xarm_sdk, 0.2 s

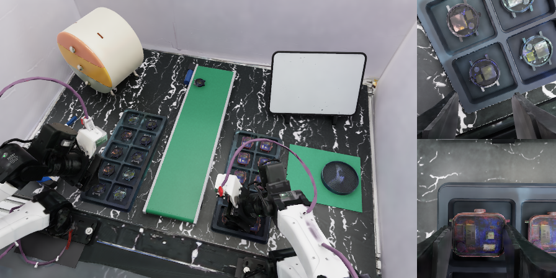R 126 -145 49, 0 76 -65, 100 0 -1, 44. L 126 249 100, 53 -21 -82, -38 -92 0, 45. Camera -192 -159 888, 54 13 -83, 23 -97 0
right.set_servo_cartesian([126.2, -145.2, 49.4, -179.4, -49.5, 89.3])
right.set_gripper_position(417)
left.set_servo_cartesian([126.0, 249.2, 99.8, -179.8, -34.6, -22.5])
left.set_gripper_position(426)

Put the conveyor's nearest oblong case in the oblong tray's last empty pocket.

right.set_servo_cartesian([126.8, -146.0, 37.4, -179.5, -49.4, 89.1])
right.set_gripper_position(219)
left.set_servo_cartesian([126.0, 249.2, 99.8, -179.8, -34.5, -22.5])
left.set_gripper_position(422)
